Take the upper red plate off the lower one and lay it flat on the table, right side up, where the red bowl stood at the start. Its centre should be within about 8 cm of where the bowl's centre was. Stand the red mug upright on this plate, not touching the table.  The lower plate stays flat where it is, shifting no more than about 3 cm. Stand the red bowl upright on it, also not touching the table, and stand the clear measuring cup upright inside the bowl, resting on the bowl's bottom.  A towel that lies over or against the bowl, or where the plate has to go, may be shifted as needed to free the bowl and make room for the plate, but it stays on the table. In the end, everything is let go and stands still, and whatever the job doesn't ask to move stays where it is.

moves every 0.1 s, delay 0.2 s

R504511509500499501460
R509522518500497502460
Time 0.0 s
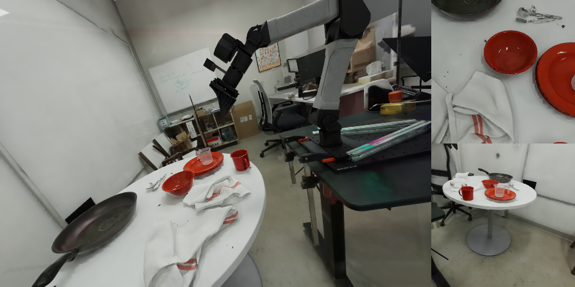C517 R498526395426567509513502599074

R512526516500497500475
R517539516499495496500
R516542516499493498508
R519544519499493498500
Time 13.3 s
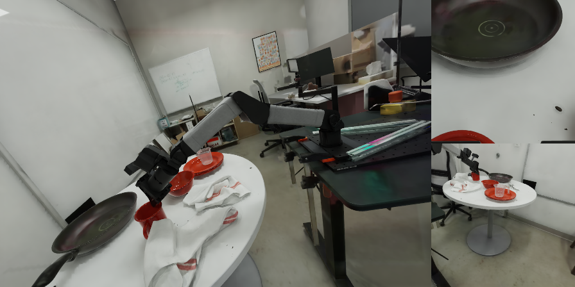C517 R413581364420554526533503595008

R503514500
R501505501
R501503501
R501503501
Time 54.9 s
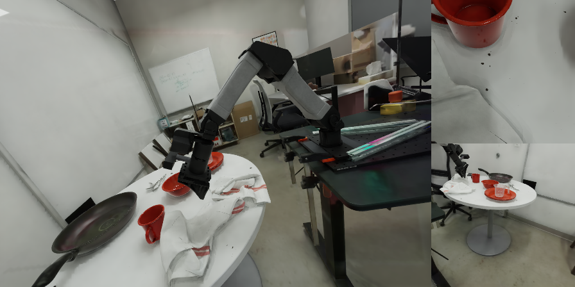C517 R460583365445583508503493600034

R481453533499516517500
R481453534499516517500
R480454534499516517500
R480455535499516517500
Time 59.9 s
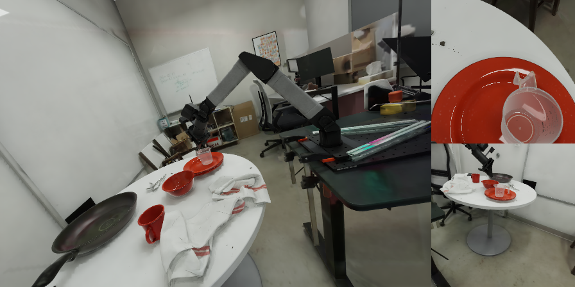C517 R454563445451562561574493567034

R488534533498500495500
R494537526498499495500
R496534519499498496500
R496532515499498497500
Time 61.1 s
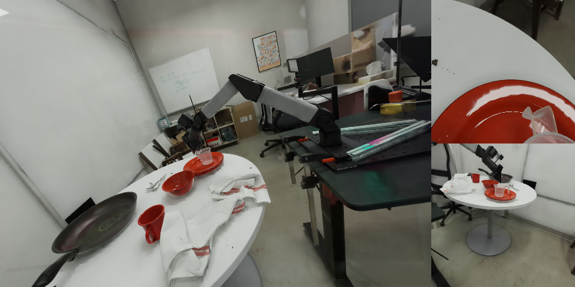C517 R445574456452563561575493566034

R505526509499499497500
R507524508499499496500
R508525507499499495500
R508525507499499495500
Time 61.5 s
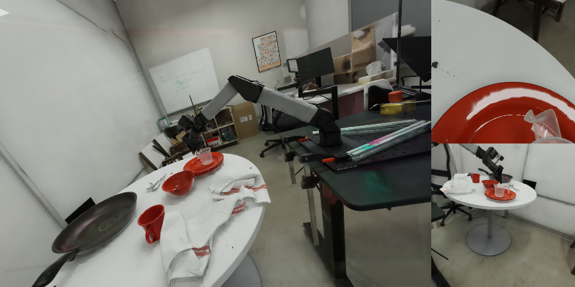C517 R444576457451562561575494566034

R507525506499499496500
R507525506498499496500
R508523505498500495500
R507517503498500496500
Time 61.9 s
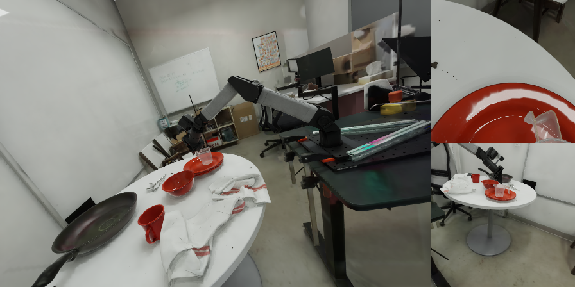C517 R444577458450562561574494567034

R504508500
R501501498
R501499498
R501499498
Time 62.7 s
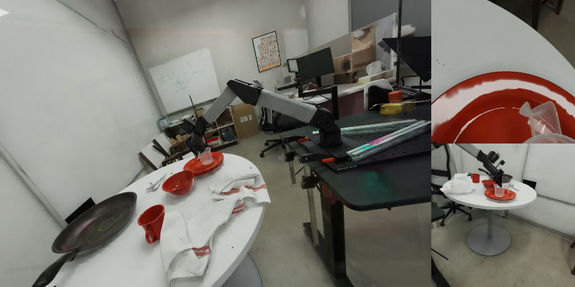C517 R446582459453565560574492567034

R500498499
R499498499
R498496500
R498496500
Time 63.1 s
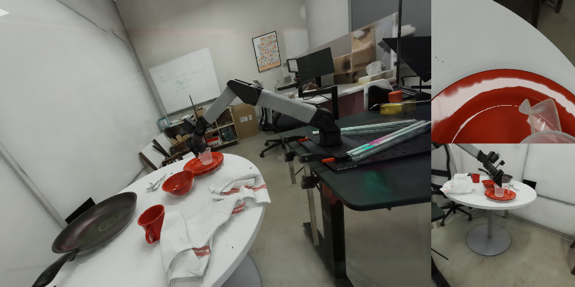C517 R447583459453565560574492567034

R498496500
R498496500501500501466
R499496500501500501466
R499496501501500501481
R499496501501500501494
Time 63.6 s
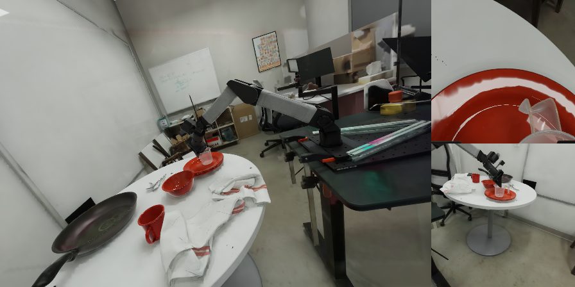C517 R447583459453565560574492567006

R499497501501500501494
R500496501501500501494
R500485500
R500474499
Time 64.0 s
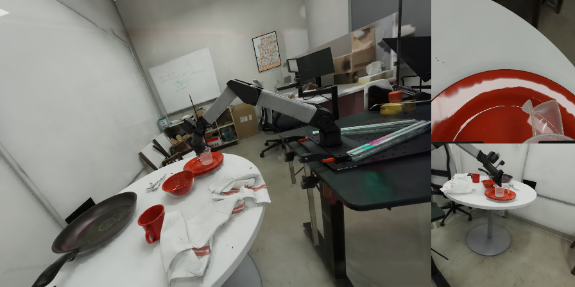C517 R446583459453565560574492567006

R496461490500494500494
R489446484501488503494
R481443481502486506494
R478445480503486507494
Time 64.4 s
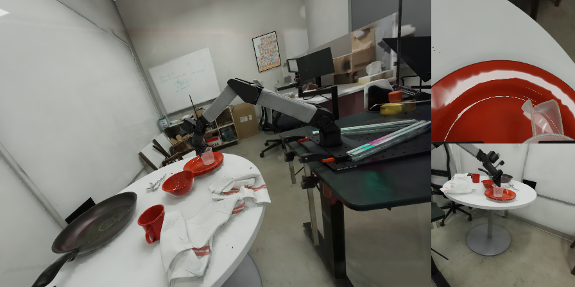C517 R449583457456569558572490568006

R480456479502487506494
R484469482501489504494
R488475486501491503494
R490475488501493503494
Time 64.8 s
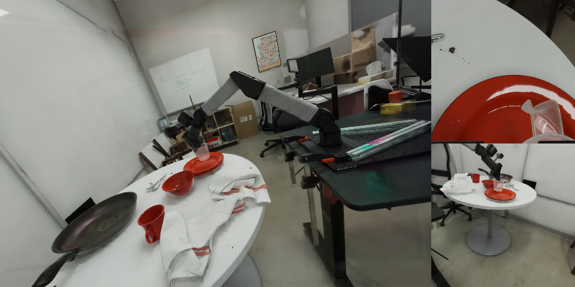C517 R445573453447566553564491576006

R490473488501493503494
R490472487501493504494
R489470487501493504494
R490471490501495505494
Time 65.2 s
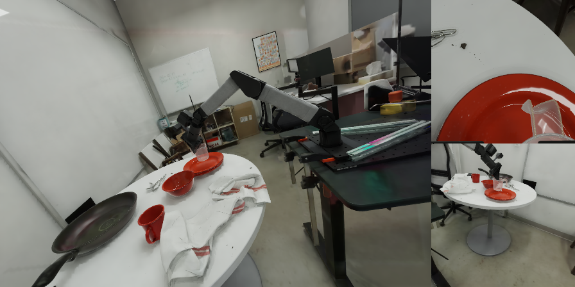C517 R444573450445567550560491579006

R491474493501496504494
R492476495501497504494
R492476496502498504494
R492476496502498504494
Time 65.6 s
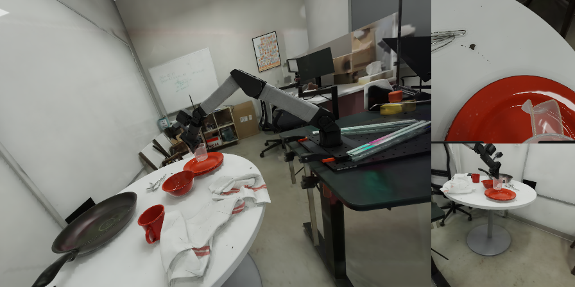C517 R443571448444567548558491581006

R492476496502498504494
R492477497501498504494
R493479499501499505494
R495485500501499504494
R498494501
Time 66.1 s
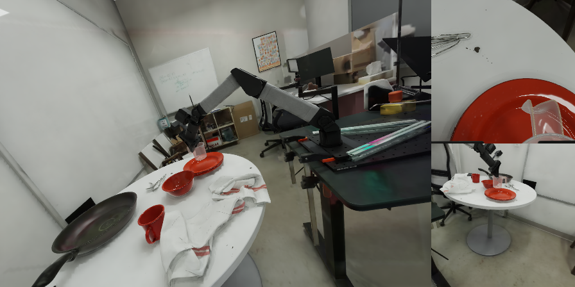C517 R442568447442566547556491582006

R499502501
R500506501
R500506501
R501506501
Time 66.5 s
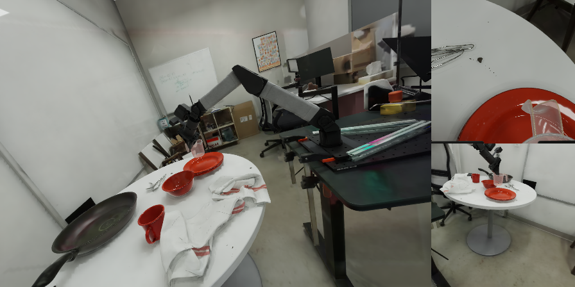C517 R441564447439564547556492582006

R502507500
R502507500
R502507500
R502507500
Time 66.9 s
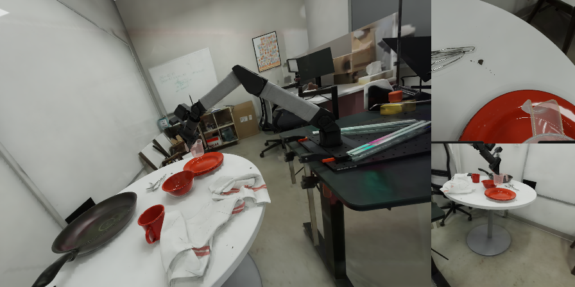C517 R441563447439564547556493582006

R502507500
R498507485500493498494
R493507470500486498494
R495507471499487498494
R493503462499483498494
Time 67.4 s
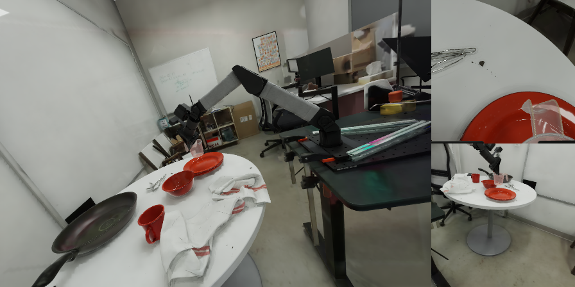C517 R440564446438563546554492584006

R490496459500480500494
R492492466500483501494
R491490462500481501494
R490489458500479501494
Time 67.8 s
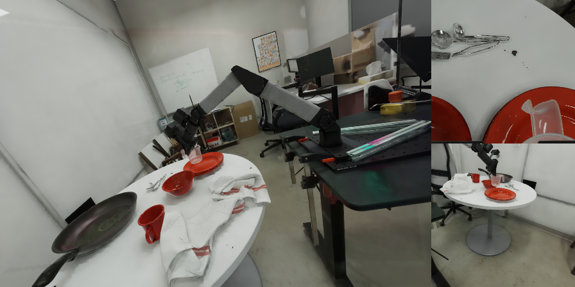C517 R437568434432566533537492593006

R492490464500482501494
R491491460500480501494
R491492458500479501494
R493492465500482501494
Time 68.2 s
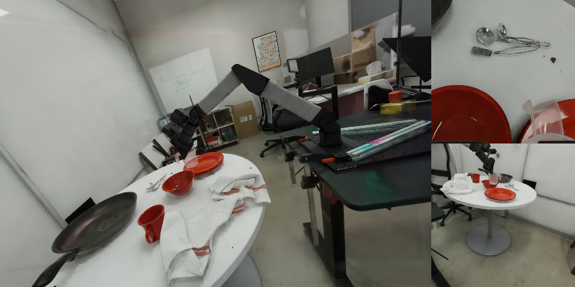C517 R434568424428566521521493597006

R492494461500481501494
R490496458500479501494
R491497465500482501494
R490510471500486501494
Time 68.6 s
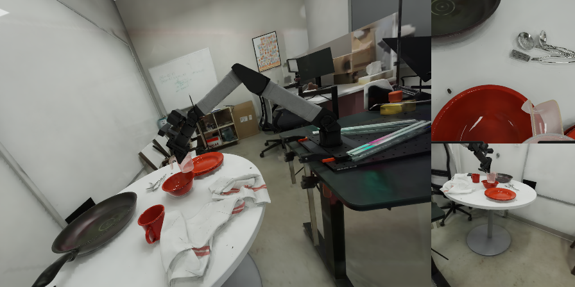C517 R431568413425566506503493600006

R489522479500490501494
R490528486500494500494
R494541490500496497494
R497548492499498495494
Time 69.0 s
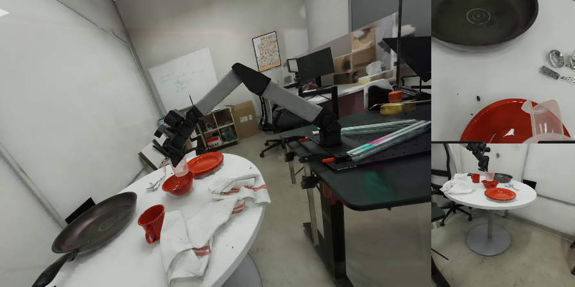C517 R427566404422562496489493599006

R498547494499499495494
R499542494499499495494
R501536494499499495494
R501533494499499495494
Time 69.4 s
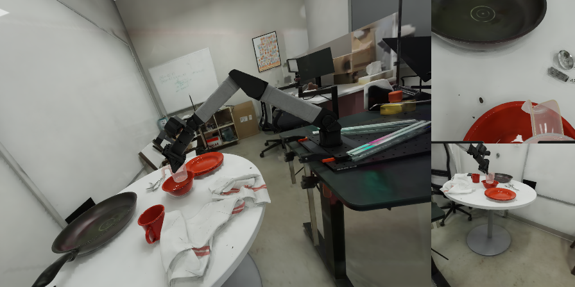C517 R425573403421561495487492599006

R500531495499499496494
R499530495499500496494
R499530495499500496494
R498529495499500496494
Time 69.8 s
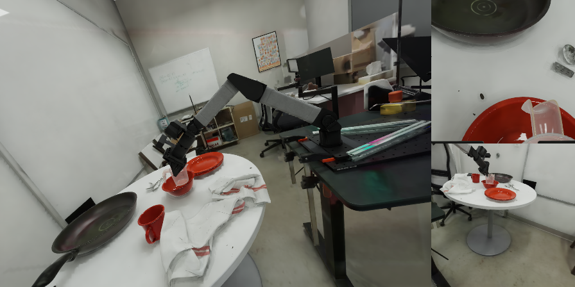C517 R425577403422562494487493599006

R497526496
R496521496
R496515497
R495511497
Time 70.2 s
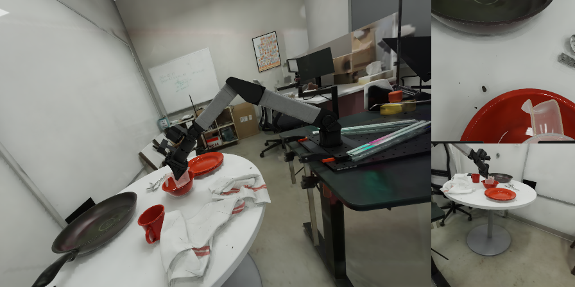C517 R425582402424564494486493599006

R495510498
R495510497
R496511497
R498511497
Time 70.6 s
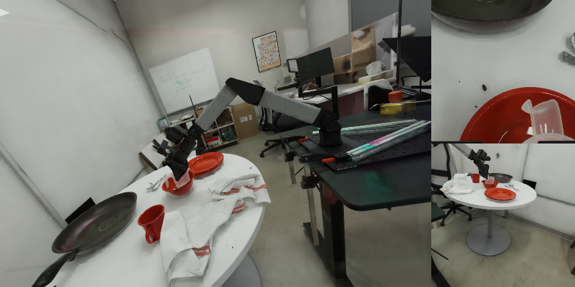C517 R425582402424564494486493599006

R500509499
R500504501
hold
hold
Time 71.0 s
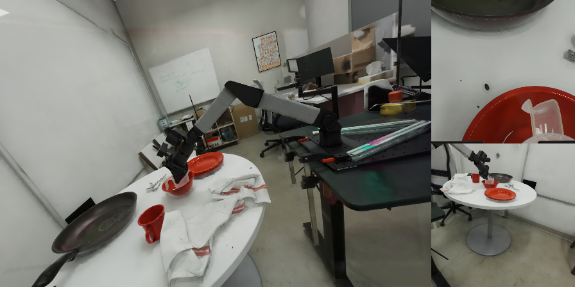C517 R424585401424565493486494599006

hold
R500499501
R500498501
R501498501500500500520
R501499501500500500520
R502499501501500500518
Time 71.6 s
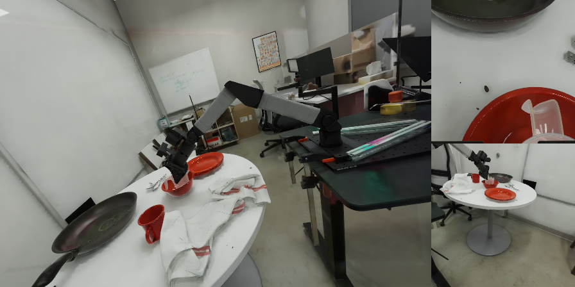C517 R424585401424565493486494599007

R502500501
R502500501
R502500501
R502500500
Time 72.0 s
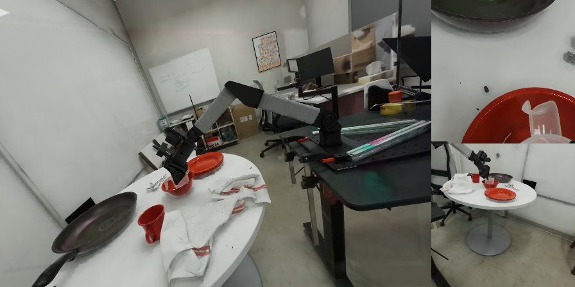C517 R424585401424564493486494599027

R502491500
R502483500
R502471500
R499457500
R493442501501500505500
R490431502501500507500
R497435497507496509517
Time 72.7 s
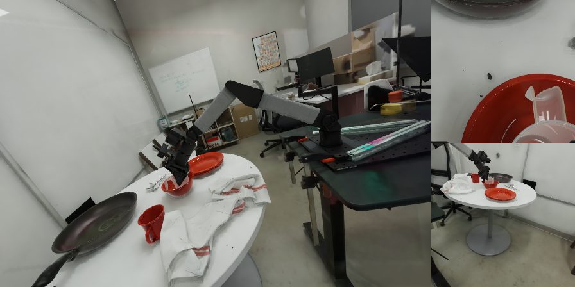C517 R427586401429570493486496599027

R505442491513493510517
R514455487517490508508
R520471485517490504500
R519483489515491502500
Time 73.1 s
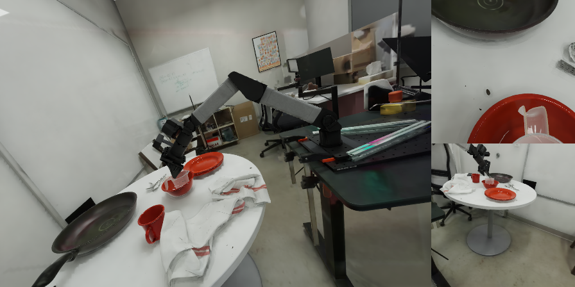C517 R426573400425566494483489598045

R517488495513494501500
R514485498511495502500
R512481498509496503500
R510477496508496504500
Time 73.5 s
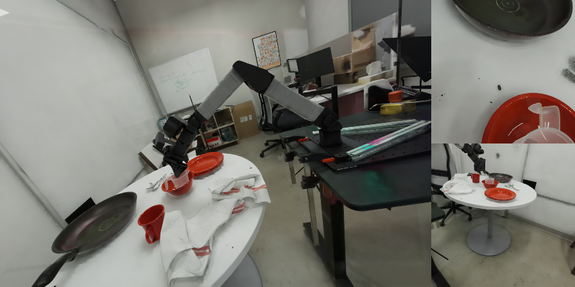C517 R432572395425566496474476593044

R509476496507497504500
R509478495507497503500
R509480496506497503500
R507482498505498503500
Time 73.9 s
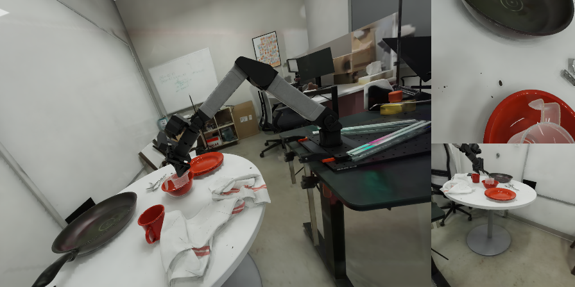C517 R434571394424565498471470591044

R505483500503498503500
R504483500502499503500
R504483500502499502500
R504482500
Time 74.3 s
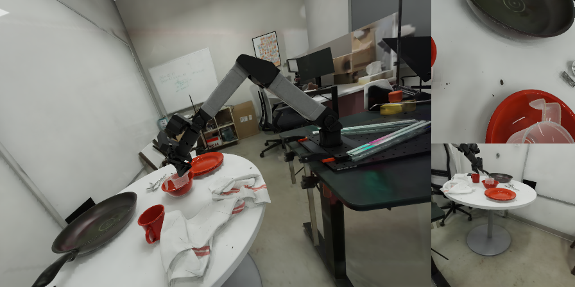C517 R435570393424565498470467590044

R502483500
R502490500
R503500499
R503507499
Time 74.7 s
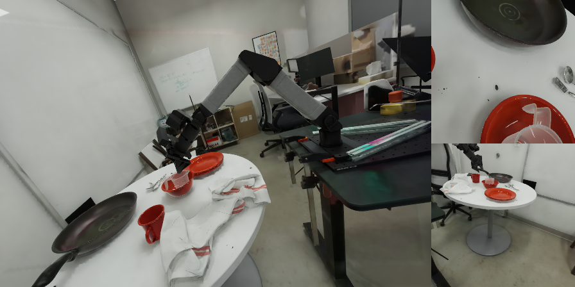C517 R435565393422562499471465589044

R503508499
R501505499
R500504500
R500503500
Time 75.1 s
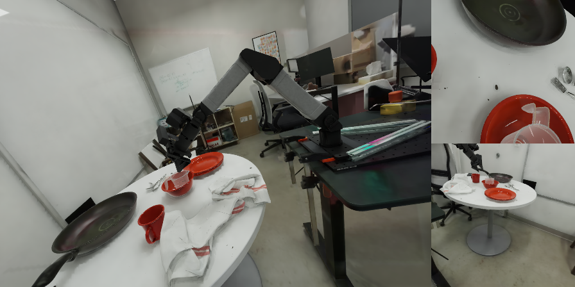C517 R436565393422563499470465589044

R500503500
R500503500
R500503500
R500503500
R493516498
R486529497
R485531497
R482539496
R476536497
R473527497499500504500
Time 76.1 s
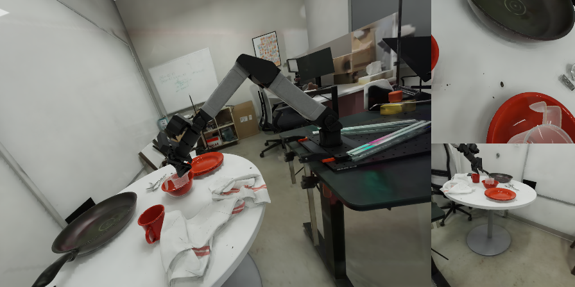C517 R435572392424565499469465588044

R477525499499500503500
R481523501
R481521502499501503500
R483518503499501503500
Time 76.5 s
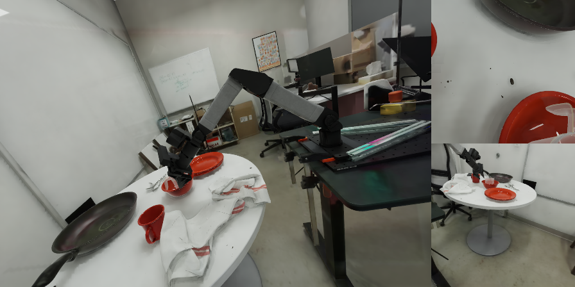C517 R430583392424565498468465588044

R486513503
R487510504
R487508505499501503500
R487508505499501504500
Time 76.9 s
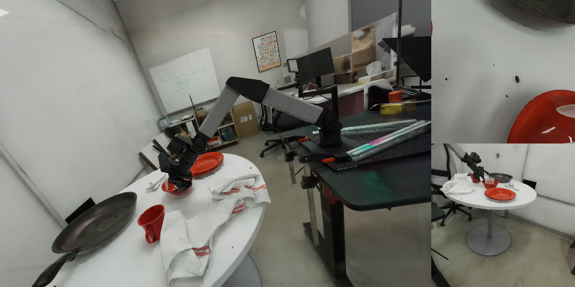C517 R428589392425566498468466588044

R488510506499501503500
R489511506
R490513506
R489509506
